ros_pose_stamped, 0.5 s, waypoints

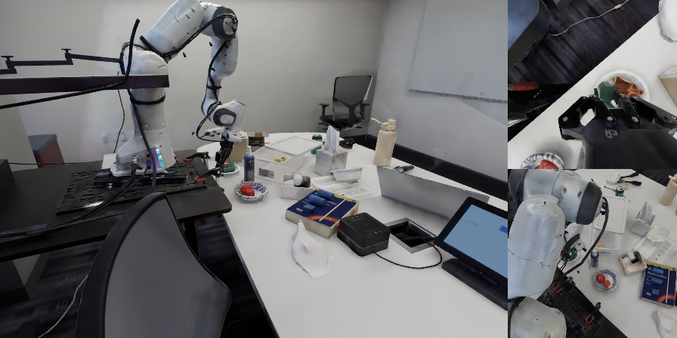R 320 261 48, -30 15 -94, 71 70 -11, 39. Camera -42 -1002 580, 37 84 -39, 92 -40 0
pose: {position: {x: 0.3202, y: 0.2611, z: 0.0482}, orientation: {x: -0.388, y: -0.905, z: -0.011, w: 0.173}}
gripper: {position: 0.0391}

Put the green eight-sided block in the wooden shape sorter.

pose: {position: {x: 0.3441, y: 0.2860, z: 0.1599}, orientation: {x: -0.196, y: -0.971, z: 0.018, w: 0.139}}
gripper: {position: 0.0000}
